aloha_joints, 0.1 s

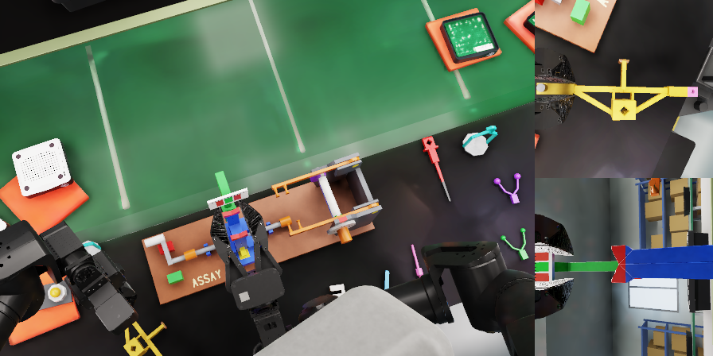R joints -31 -20 96 -95 172 17 94, 383 23 250, 96 1 28, -1 100 1, 29. L joints -54 58 -79 -89 -19 -34 -78, 310 272 50, -31 -2 -95, -37 92 10, 14. Camera 153 38 1142, 28 -9 -96, -32 -95 0
[-0.938, 1.014, -1.380, -1.561, -0.326, -0.590, -1.359, 0.15, -0.533, -0.355, 1.670, -1.650, 3.011, 0.305, 1.636, 0.32]

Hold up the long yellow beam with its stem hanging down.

[-0.838, 1.082, -1.296, -1.607, -0.151, -0.422, -1.312, 0.00, -0.533, -0.355, 1.670, -1.650, 3.011, 0.305, 1.636, 0.33]
